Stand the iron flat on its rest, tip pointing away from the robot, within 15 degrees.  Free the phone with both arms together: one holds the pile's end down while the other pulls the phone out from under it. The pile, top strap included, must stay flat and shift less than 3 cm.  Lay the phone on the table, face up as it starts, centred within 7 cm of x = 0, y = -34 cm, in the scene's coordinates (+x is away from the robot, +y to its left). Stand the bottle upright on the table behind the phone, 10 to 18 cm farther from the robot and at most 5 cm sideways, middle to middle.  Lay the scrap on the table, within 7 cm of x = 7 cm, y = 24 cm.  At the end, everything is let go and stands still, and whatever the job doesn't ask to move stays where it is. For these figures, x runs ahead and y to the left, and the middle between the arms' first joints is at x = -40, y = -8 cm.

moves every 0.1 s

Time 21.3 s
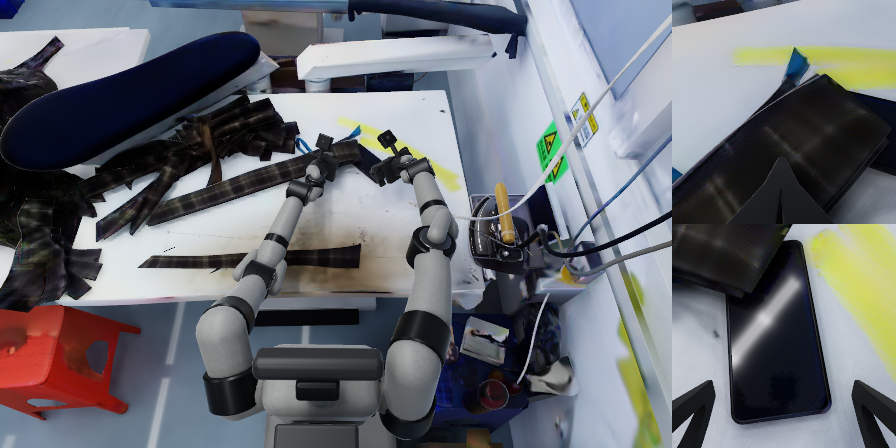C560 R539758447460574555580499560089e551687339 L500758459539540583590501457000e457724337

R494506501e501505501
R494507500
R495505499
R495501500
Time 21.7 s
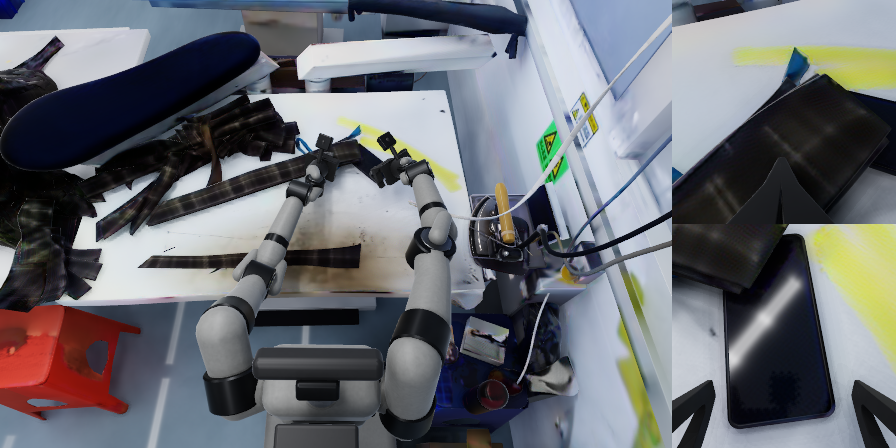C560 R539760447460574554580500560089e551688340 L500758459539540583590501457000e457724337

R495499500
R494499500
R496499501
R495499500
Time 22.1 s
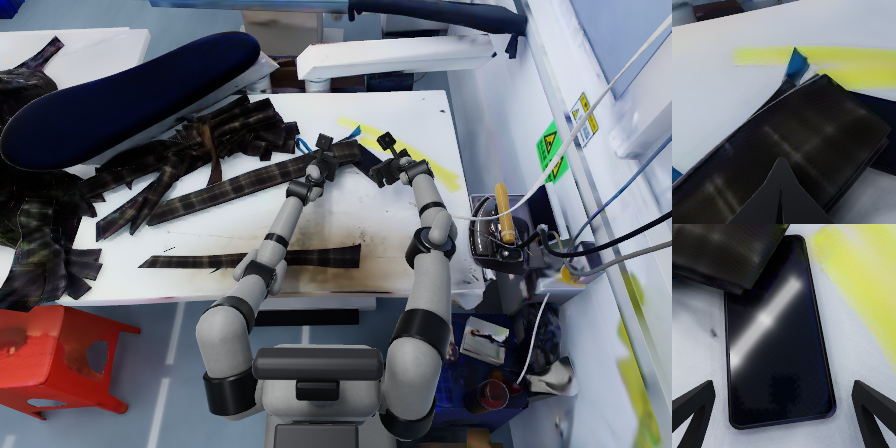C560 R538760447460574554580500560089e551688340 L500758459539540583590501457000e457724337

R496499500
hold
R498499500
hold
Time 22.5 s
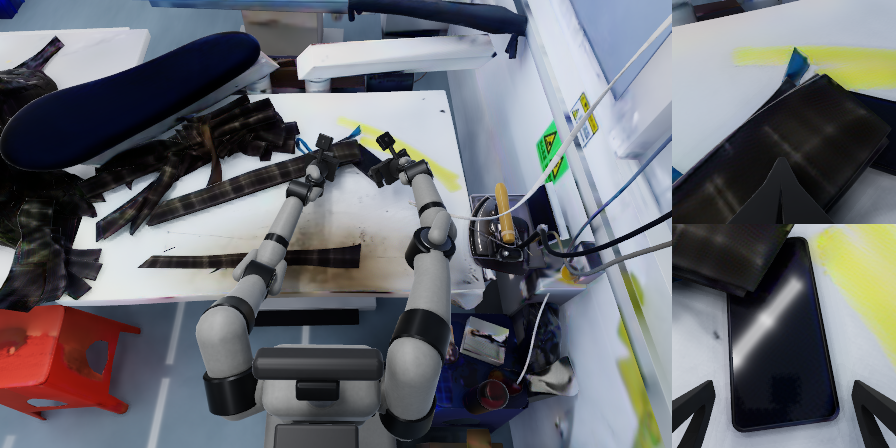C560 R538760447459573554580500560089e551688340 L500758459539540583590501457000e457724337

hold
hold
hold
R500504501
R501507502
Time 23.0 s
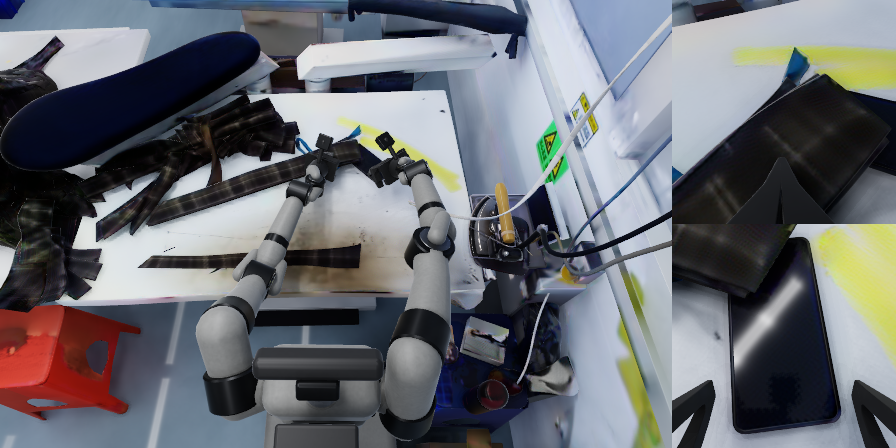C560 R538760447459573554580500560089e550688340 L500758459539540583590501457000e457724337

R500508502
R500509499
R499507499
R501506500
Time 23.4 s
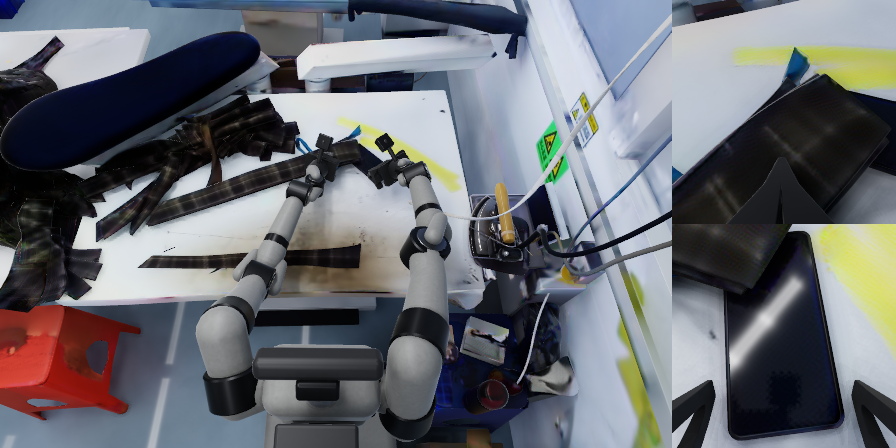C560 R537762448459574554580500560089e549689340 L500758459539540583590501457000e457724337

R501506500
R501507499
R501506499
R501506500
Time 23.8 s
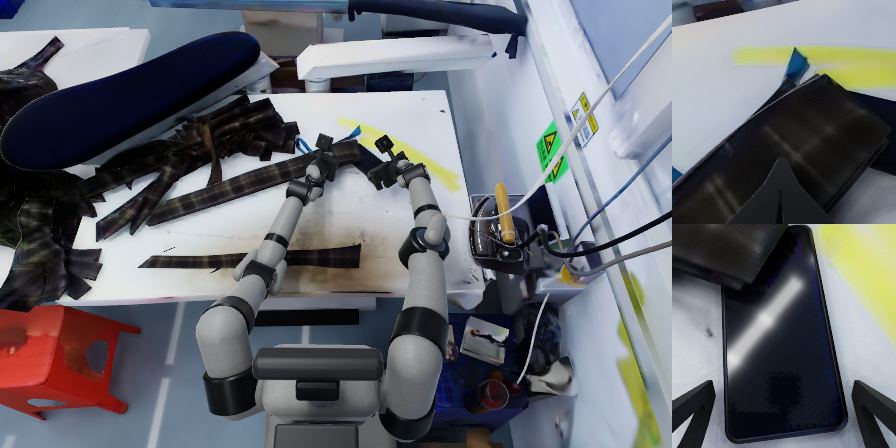C560 R537764448459573554580500560089e548691341 L500758459539540583590501457000e457724337

R501506500
R501506499
R501506499
R502504500
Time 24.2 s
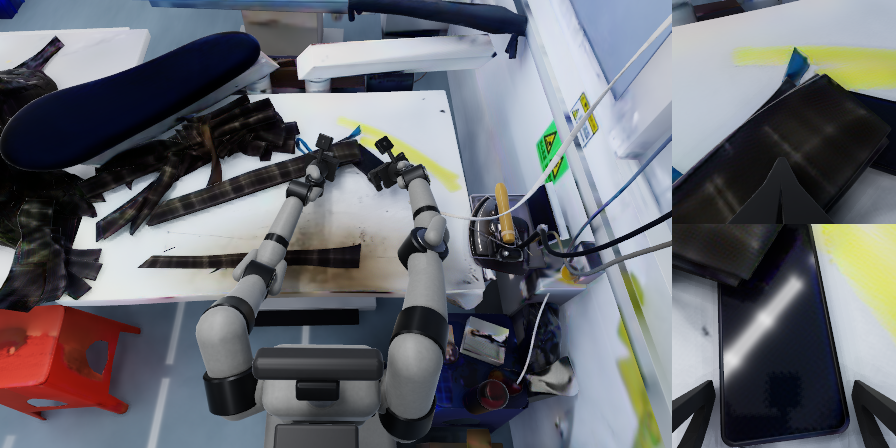C560 R538765448459573554580499560089e548691341 L500758459539540583590501457000e457724337

R501503499
R501503499
R501503499
R501503499
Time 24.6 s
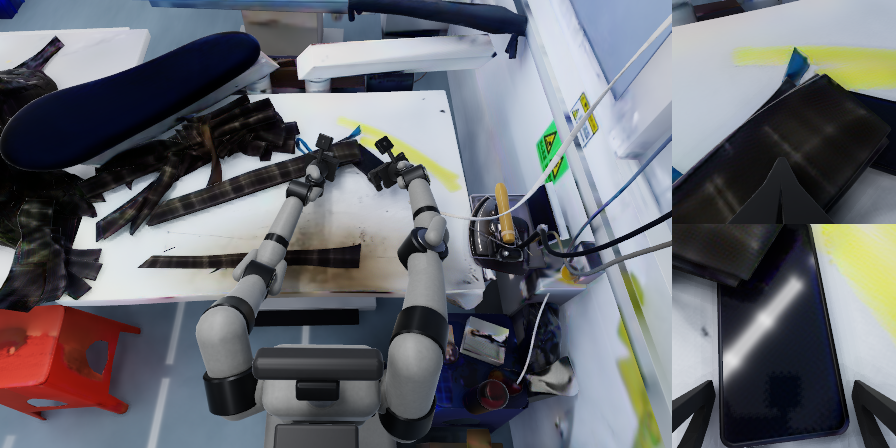C560 R537765448459573555580500560089e548691341 L500758459539540583590501457000e457724337

R501503499
R501503499
R501503499
R501503499
R501503499
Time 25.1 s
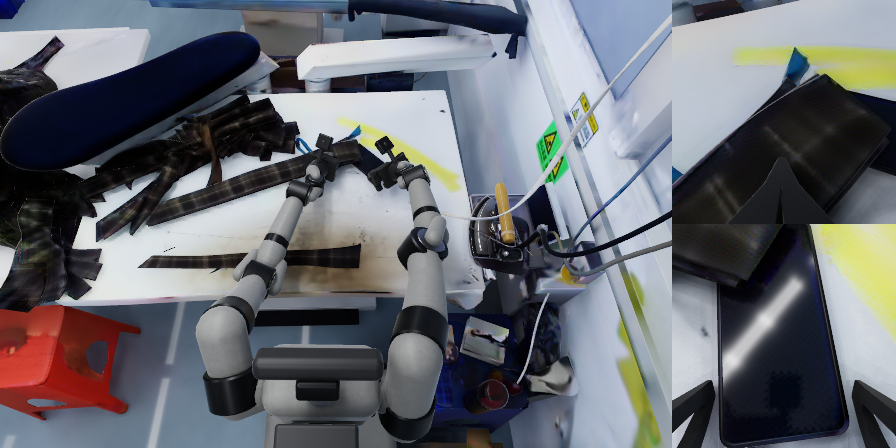C560 R537765448459573555580500560089e548691341 L500758459539540583590501457000e457724337

R501500499 L501501500
R501498499 L500502500
R501498499500500500483
R501498500500500500483
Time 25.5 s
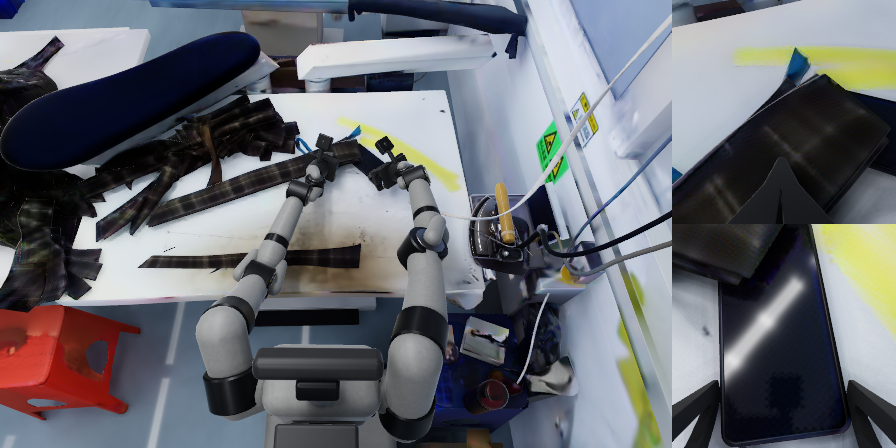C560 R537765448459573555580500560080e548691341 L500758459539540583590501457000e457724337

R501498501500500500491
R501498500500500500494
R501499500500501500494
R501498501501500500494
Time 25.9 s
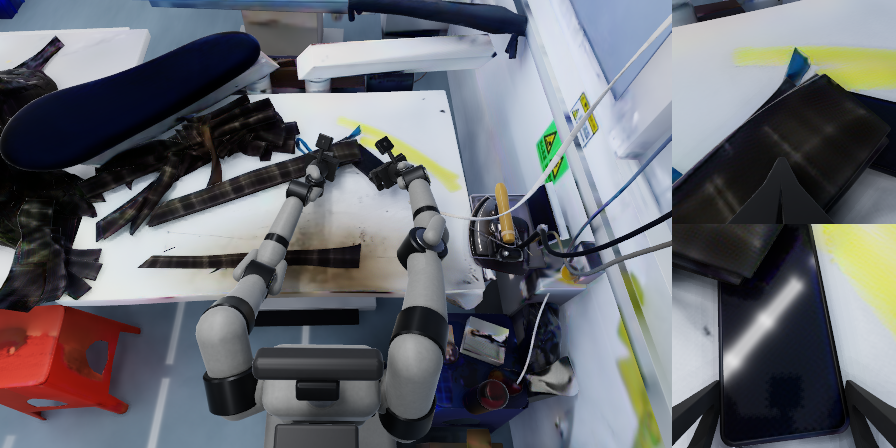C560 R537765448459573554580500560079e548691341 L500758459539540583590501457000e457724337

R501498501501500500460
hold
hold
hold
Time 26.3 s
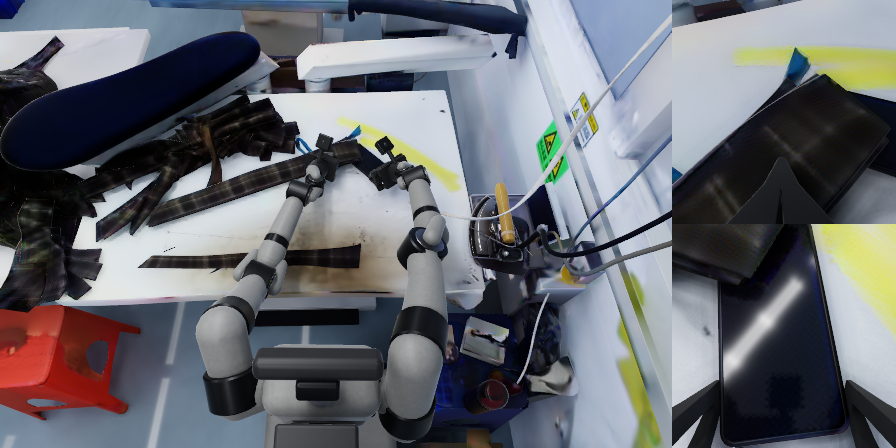C560 R537765448459573555580500560079e548691341 L500758459539540583590501457000e457724337

hold
R503499498
R505499495
R511498491499501499490
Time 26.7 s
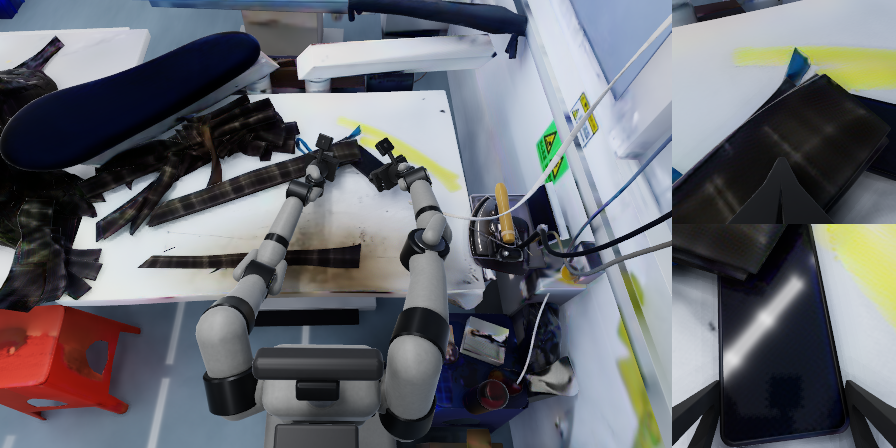C560 R537765446458573554579501561079e550690340 L500758459539540583590501457000e457724337

R515496489
R520493486498501498490
R524491485498501497490
R525487486498501496490
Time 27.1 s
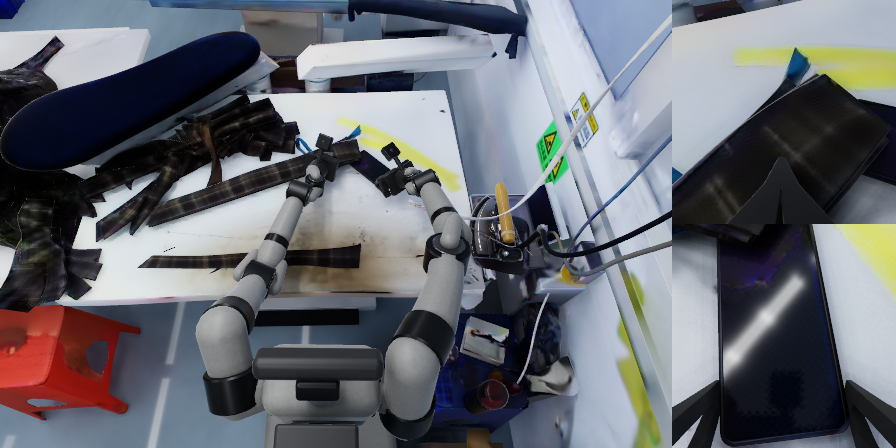C560 R543764440459575552579501561079e560687336 L500758459539540583590501457000e457724337

R522484487498501497490
R518481487499501497490
R517480487499501497490
R509470491
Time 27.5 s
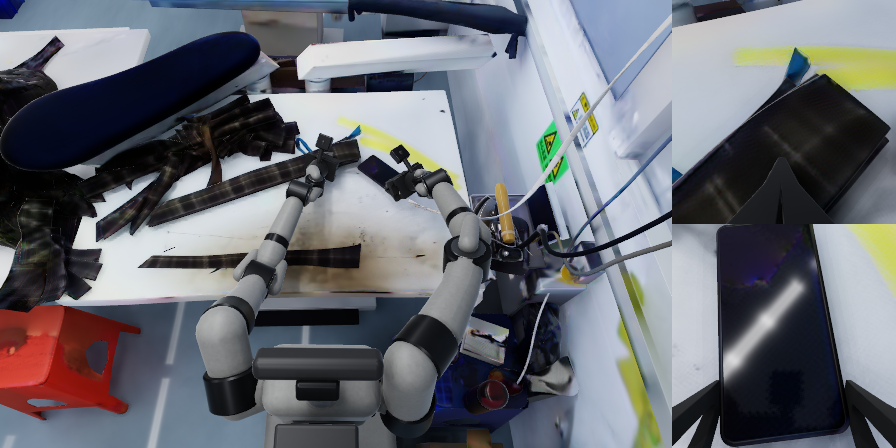C560 R550760433463579549580501560078e567681331 L500758459539540583590501457000e457724337

R501460495
R496468499
R492469498503499501490
R490469492503499501490
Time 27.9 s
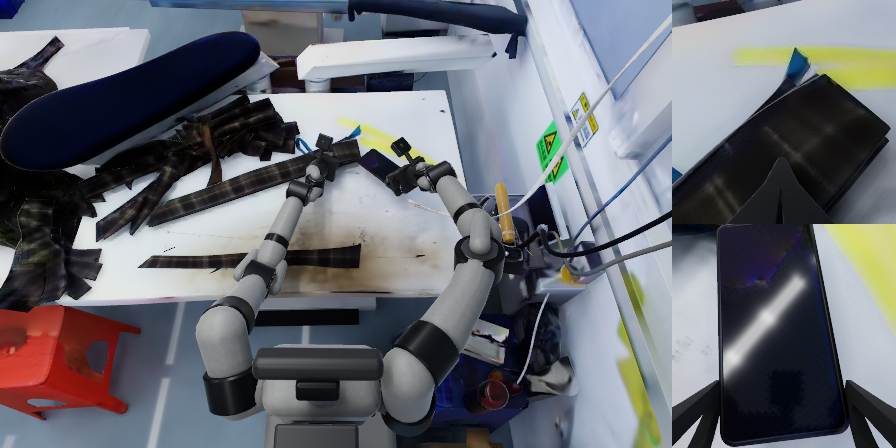C560 R547749430462578549579500561078e570674327 L500758459539540583590501457000e457724337

R489461490503499501490
R494469496
R494471495503500501490
R489471489503499502490
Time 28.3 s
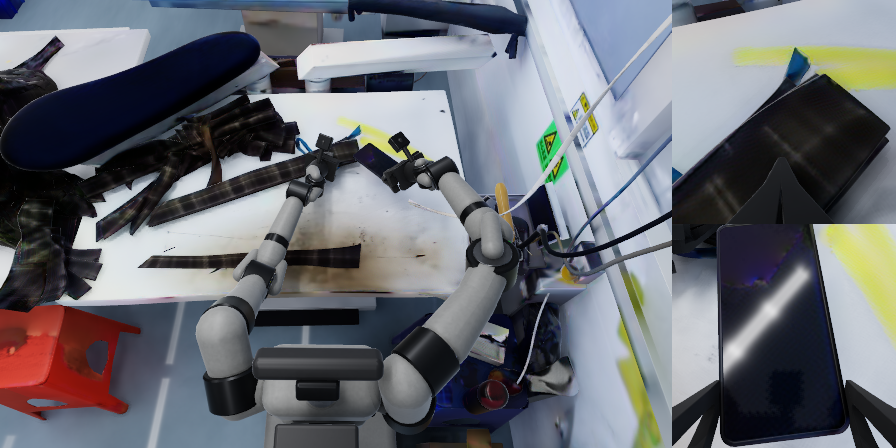C560 R544739427460577550579501562078e573668323 L500758459539540583590501457000e457724337

R484464487504498502490e513485483
R491471494504499501490e509490488
R494474489503500501490 L500496500
R492475480503500501490 L500493500
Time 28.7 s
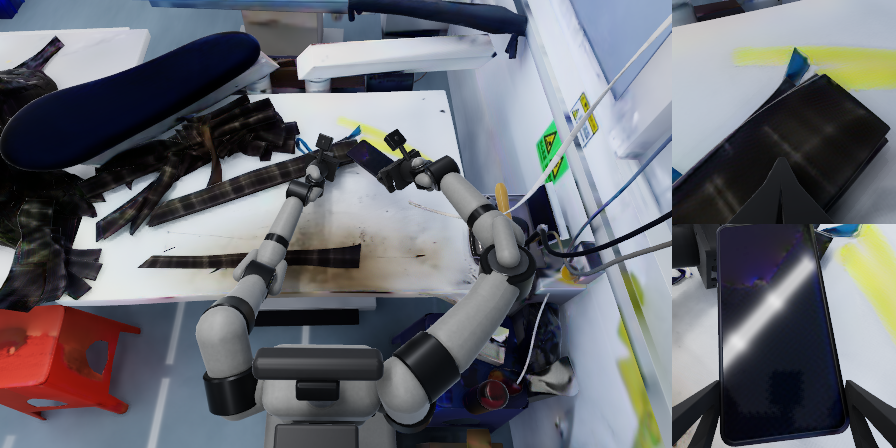C560 R539730421457574552578501563078e577663317 L501758459539540583590501457000e457724337

R487470474503499502490 L500490500
R493478485 L498490501
R499485482 L497485499
R499491472502500500490 L497479497
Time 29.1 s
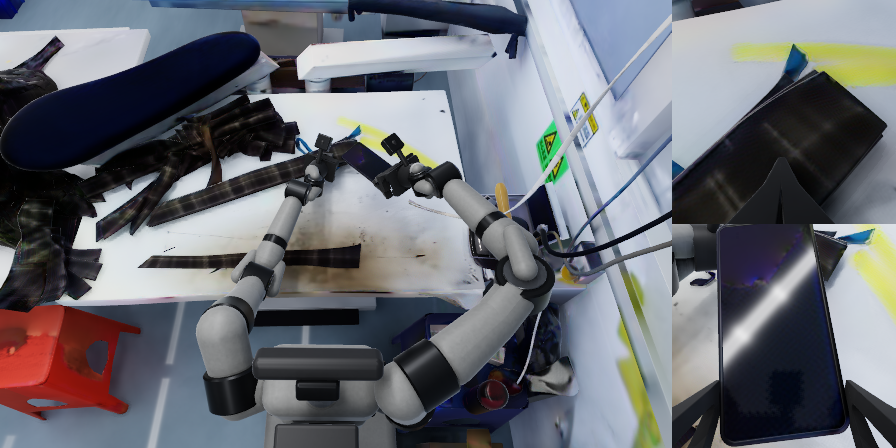C560 R536725414456573553577501563078e580659311 L500757458540542582590500457000e456725337

R495490464 L496473497
R497487481 L497479499
R499488481 L494483494501501501514
R498491473 L491483487499503502507
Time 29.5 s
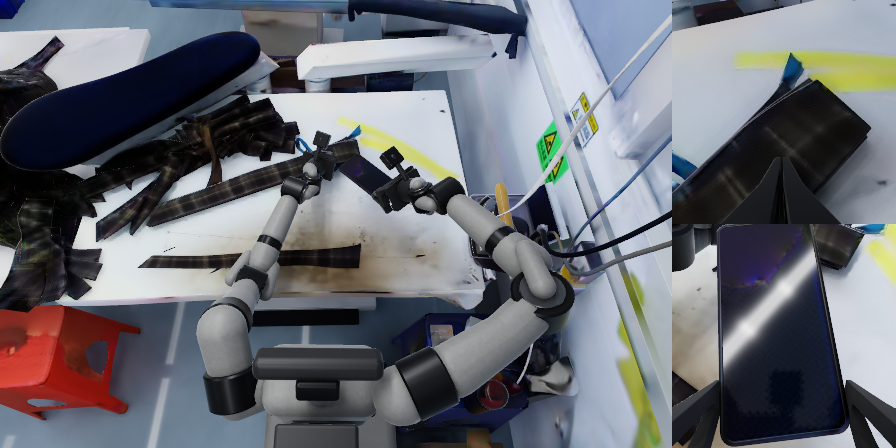C560 R535724402456573553577501564078e584656302 L499752455540542581590499456002e452727335

R497495464 L487479485499503503505
R499493480 L490483492
R500491480 L493489492500504502507
R499493473e510499474 L492495488498506503507
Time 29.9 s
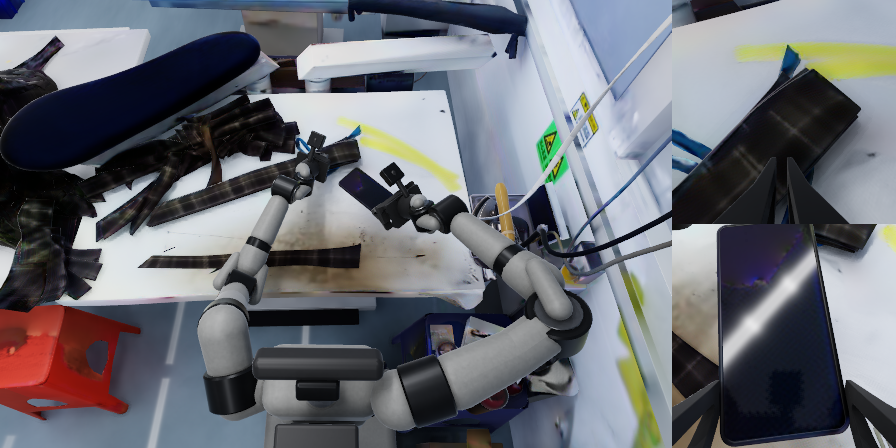C560 R534724389455573552577501564078e587654292 L495749449543546577587501451009e444728333

R497496464e511500468 L488494487498507504500
R501497478 L492493493499505503500
R507504480 L494493492499505503508
R509507474502501499490 L494492488498507503508
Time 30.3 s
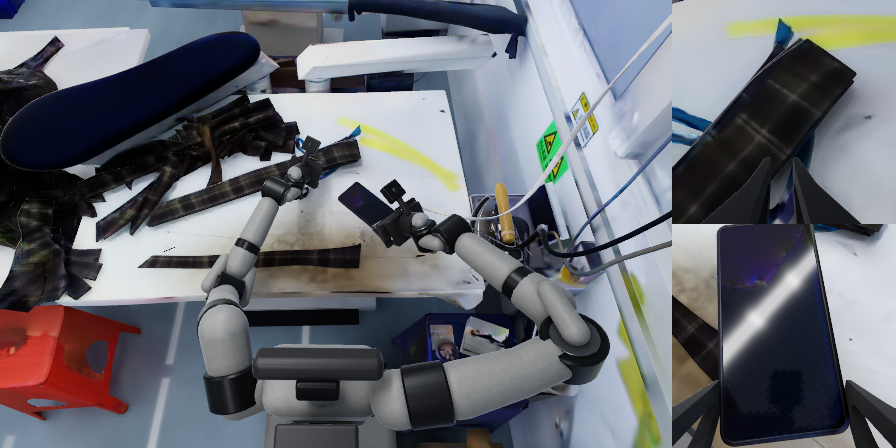C560 R534725379455572552577501564078e589654284 L491752445546551572584501445014e438728331

R508510467501502499490 L491491486497508504500
R505502483 L492491493499504503500
R510506493503503500490 L494490493500505502508
R516514494503505500490 L495491488499507503508
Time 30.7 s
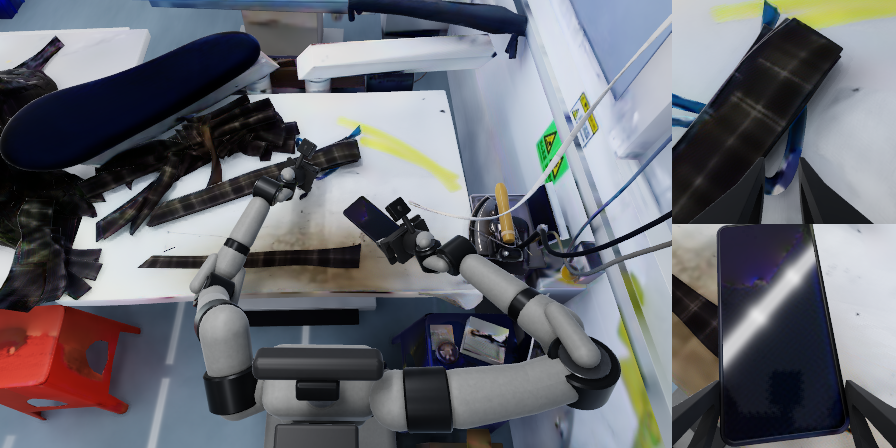C560 R538730370458572554579500561078e591655276 L488752439551557564578501438023e432726330

R521526487501506500490 L490493486497507504500
R512516492501503500490 L493491493499504503500
R512514500501504500490 L495490493500505503507
R516518505502505499490 L495492488498508503507
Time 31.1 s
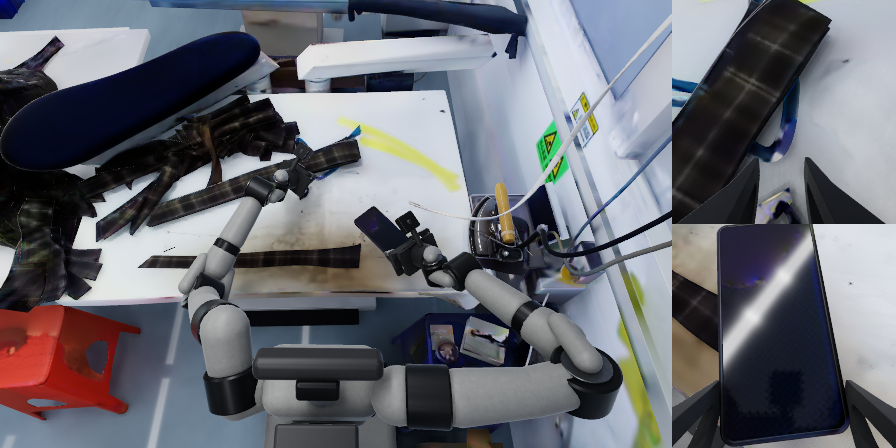C560 R544739367461572557583501556078e592657274 L484753435553562557573501432030e426723329

R522528504500506499490 L491493487497508504500
R516520502500504499490 L492491494500504503500
R513517504501503499490 L495491492500505503508
R517521507502504500490 L495494488498507503508
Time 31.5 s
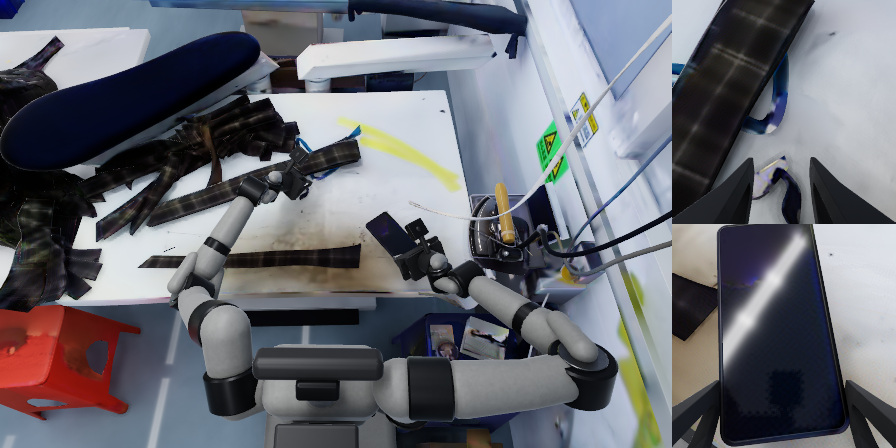C560 R551748368465572559587500550078e593659277 L481754430555567550567500426037e422720327

R522526506500505499490 L492495488498507503504
R515520502499504499490 L493493494499504503500
R507515503 L499496496500504502500
R505513504502501500490 L501500497501503501500
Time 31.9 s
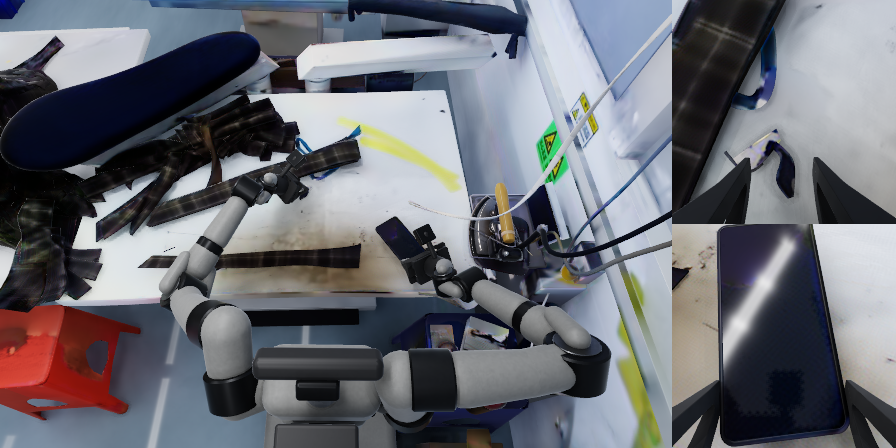C560 R557756369468573560589501546078e594662281 L478755426556570544563499422039e419717326

R507514503501502499490 L500501498502503501500
R505512502 L499499500502502501500
R503509503 L501500500
R502505503501501500490 L502498501
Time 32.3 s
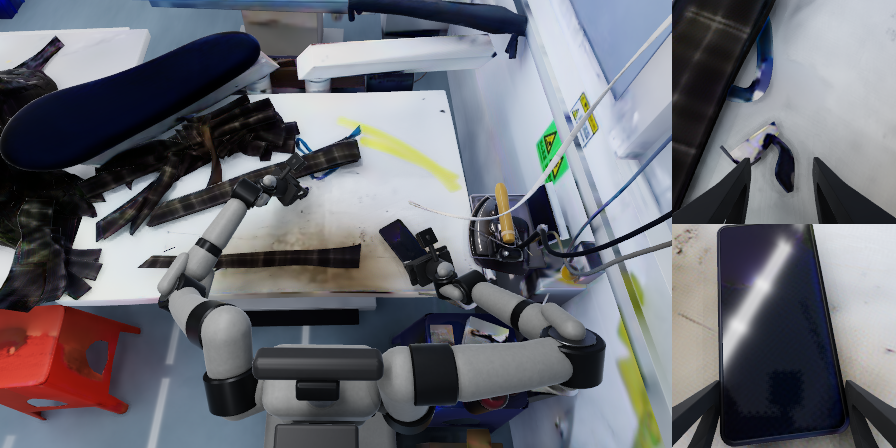C560 R559761369470573561590501544078e594664283 L477757426556571543562499421039e418717326

R501504503 L502497502
R500504503 L502496502
R500505502 L502497502
R500505502 L502498502
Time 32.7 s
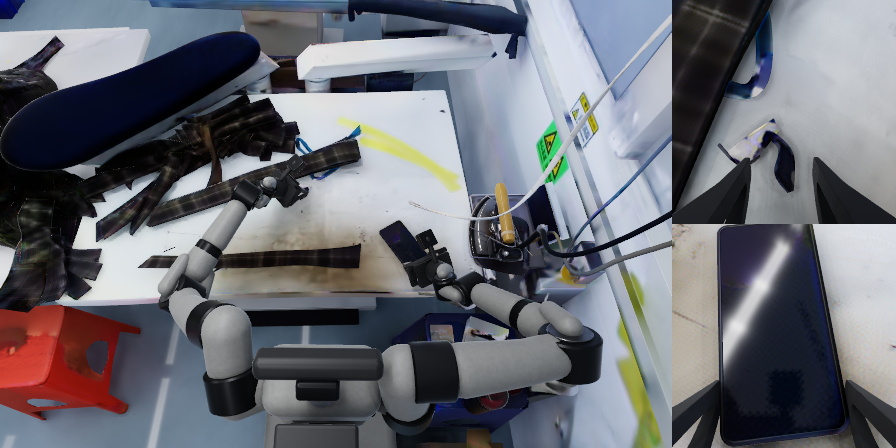C560 R559763369470573561590501543078e594665285 L477759425556571543562499421039e418717325

R500505503 L502498502
R501503503 L503496502
R500500502 L503493503
R500498503 L503492503
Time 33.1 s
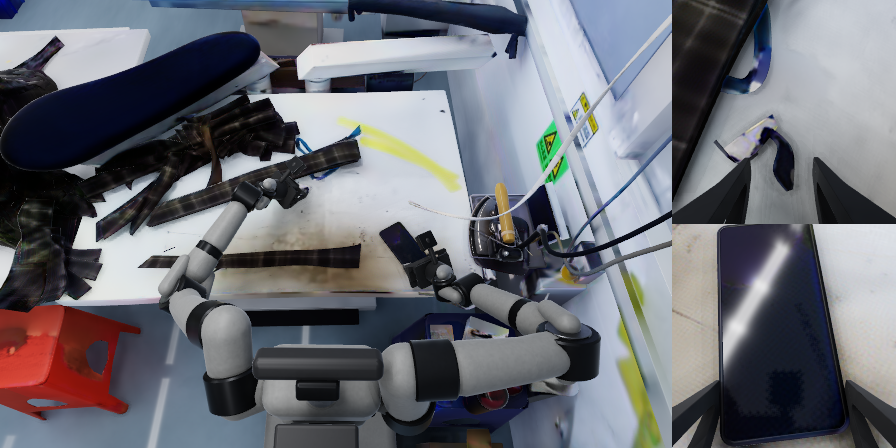C560 R560765369470573561590501543078e595666286 L477760425556571543562499421039e418718325

R500498503 L503492503
R500498503 L503492503
R500498503 L502494502
R500499502 L501496502
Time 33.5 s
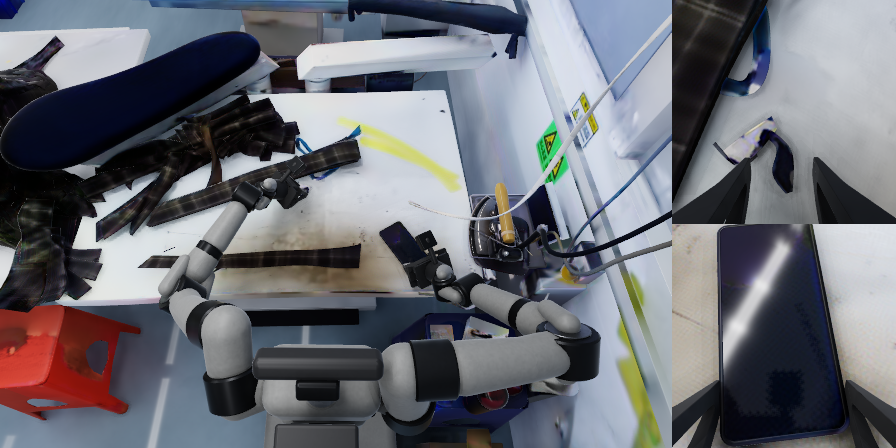C560 R560765369470573561590501543078e595666286 L477760425556571543561499421039e418718325

L501497501
L501497501
L500498501
hold
